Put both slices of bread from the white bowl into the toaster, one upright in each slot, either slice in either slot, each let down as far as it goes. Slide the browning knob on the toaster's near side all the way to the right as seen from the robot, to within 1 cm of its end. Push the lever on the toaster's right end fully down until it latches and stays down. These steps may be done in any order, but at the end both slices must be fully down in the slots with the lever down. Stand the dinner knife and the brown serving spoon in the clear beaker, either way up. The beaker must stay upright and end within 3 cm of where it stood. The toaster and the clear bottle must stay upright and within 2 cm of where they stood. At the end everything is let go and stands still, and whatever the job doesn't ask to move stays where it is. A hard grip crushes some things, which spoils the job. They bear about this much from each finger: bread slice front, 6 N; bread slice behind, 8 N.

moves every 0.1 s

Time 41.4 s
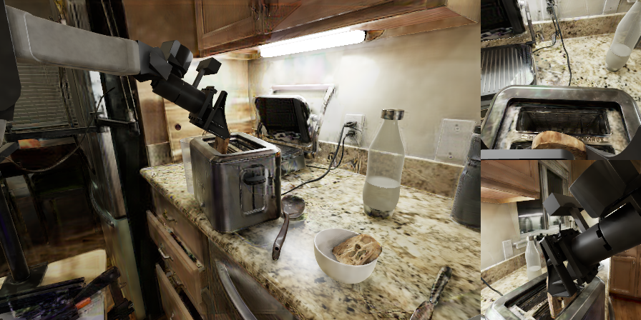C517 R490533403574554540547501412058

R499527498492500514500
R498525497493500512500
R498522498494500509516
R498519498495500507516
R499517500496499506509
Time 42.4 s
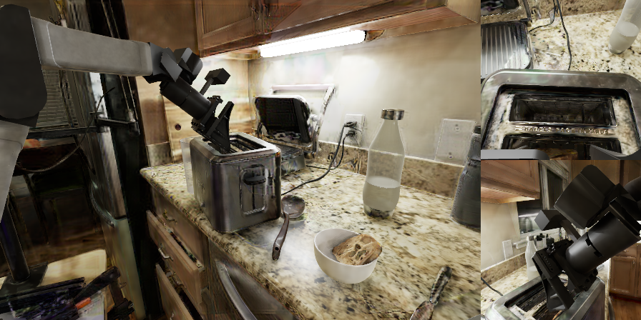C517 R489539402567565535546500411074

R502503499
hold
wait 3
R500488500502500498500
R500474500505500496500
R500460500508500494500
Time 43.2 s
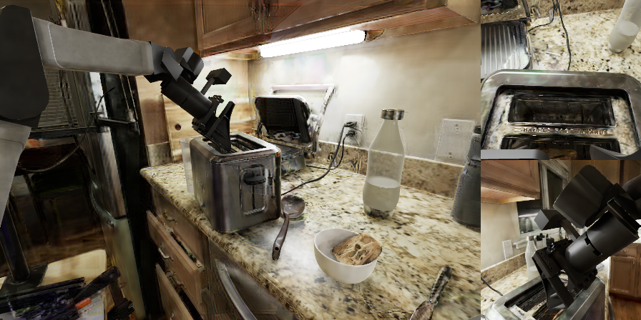C517 R490538402567565535546500411074

R500448500510500492500
R503445495511500492500
R505444489510500492500
R507455476507501495500
R510465466504501497500
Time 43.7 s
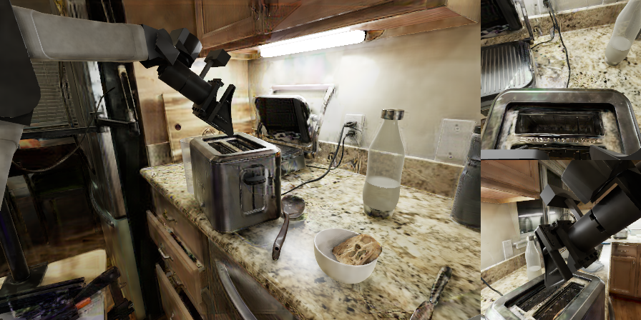C517 R492527400570559539545506411074

R516474448501503501500
R521482434499505503500
R526487425497506504500
R527490423496506504500
R531497429496506504500
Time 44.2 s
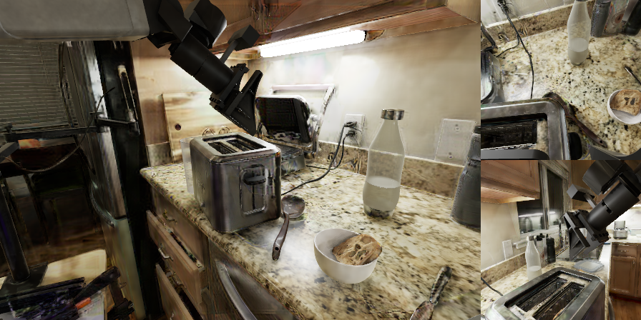C517 R507523374572563529532507406074

R535504435496505503500
R540518445496506503500
R545529454495506503500
R549545466494505504500
R554556475494505505500
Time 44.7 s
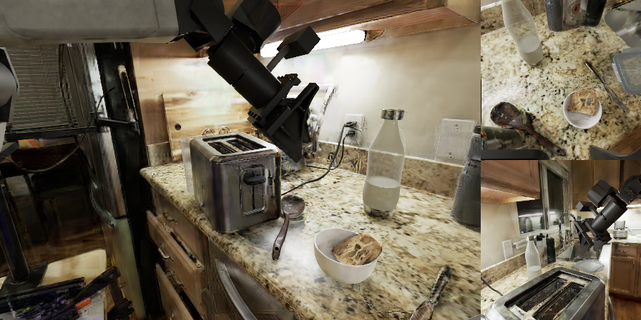C517 R525533350570570514518502402074

R554556479494505505500
R554546481496505502500
R549528484498504499500
R543518487499504497500
R535509492499502495500
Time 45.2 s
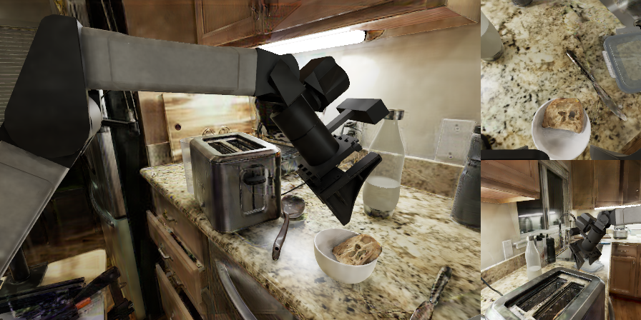C517 R543555341563578504509498400074

R527507495499501496500
R517502498499500496500
R512497500499499496500
R507494500499499496500
R507492501500499496500
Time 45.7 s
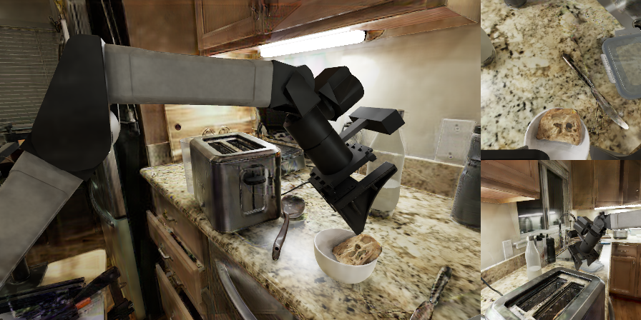C517 R547558340563578503508497400074

R506493501500499496500
R506493501500499496500
R506494501500499497500
R505494501
R503495500
R502498500
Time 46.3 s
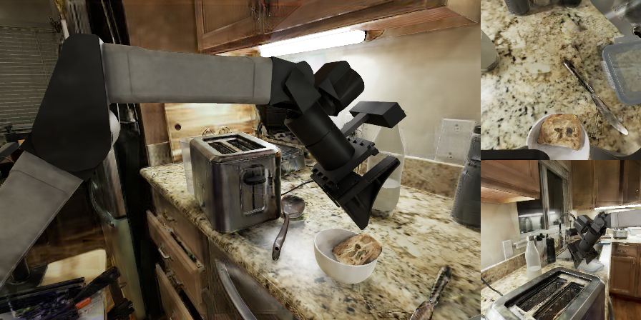C517 R548556341565576503509497400074

hold
R499502499
R499502499
hold
R499502499
R499502500
hold
R499502500
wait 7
R507506499500505499500
R514510497501509499500
R521515496502512498500
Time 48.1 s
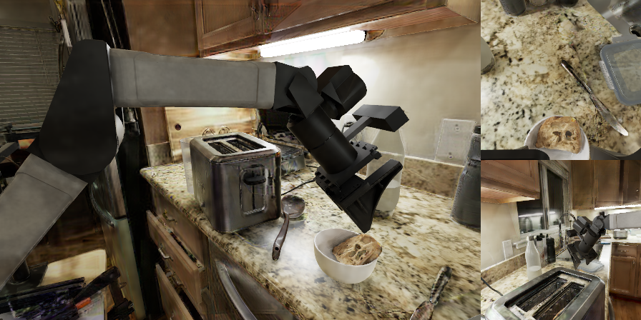C517 R551558340566575501505497400074

R525515496504514497500
R518512495503512497500
R514508496503509497500
R509504497502505497500
R509503500502503497500
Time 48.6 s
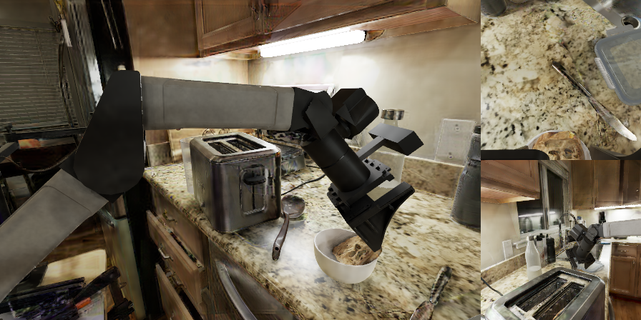C517 R555565339566575495495498400074

R508503501502502497500
R506506500501502498500
R504507500
R503506499
R502504499
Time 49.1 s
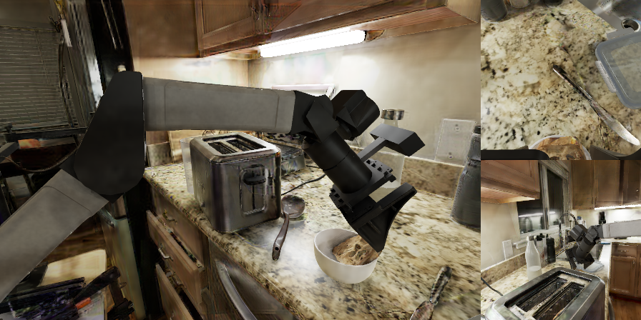C517 R557565339567574495495499400074

R502503499
R501504499
R501503499
R501503499
hold
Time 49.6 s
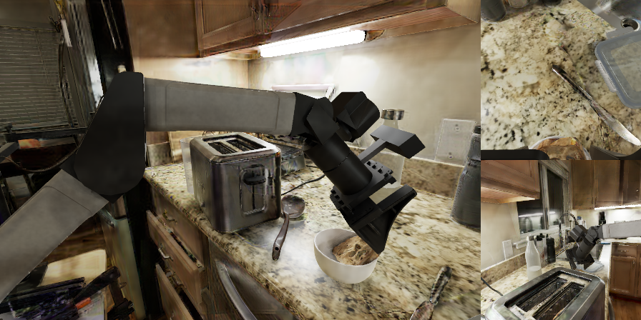C517 R557566339567574495494499400074

hold
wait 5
R501502501
R502506500
R502508500
R502509500
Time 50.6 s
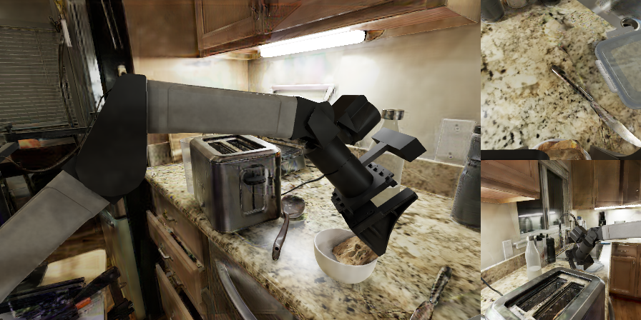C517 R558568339568573495493499400074

R501509500
R502507500
R501505499
R500503499
R500501499500500500478
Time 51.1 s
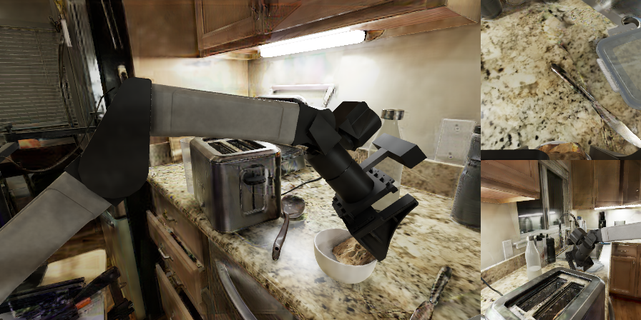C517 R558570339567574495493499400068

R499500500500500500478
R500499500500500500490
hold
hold
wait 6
R499499500501499500504
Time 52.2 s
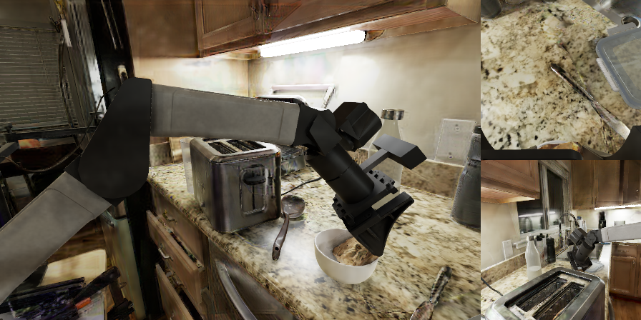C517 R558570339567574494493499400053

hold
R499499500501499500495
R499498501501499500493
R499498501500499500495
R499498500
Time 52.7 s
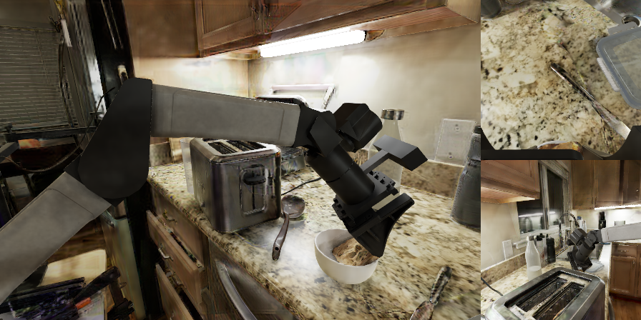C517 R558571339567574495493500400052

R499498501
R499498500
R499498500
R499498500
R499498500
R499498500
R499498500
R499498500
R499498500
R499498500
R499498500
R499498500
R499498500
R499498500
R499498500
R499498500
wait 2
R499496500
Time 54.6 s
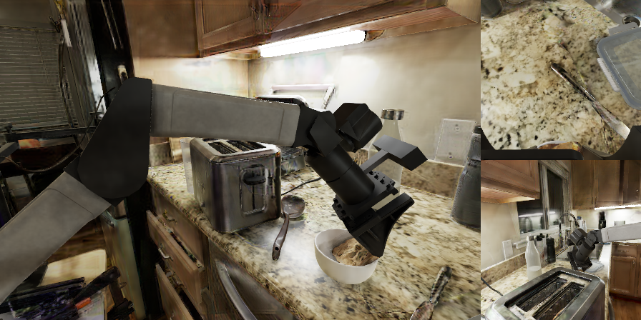C517 R558571339567574495493499400052

R499494500
R501488501
R502483501
R504478501
R505478501
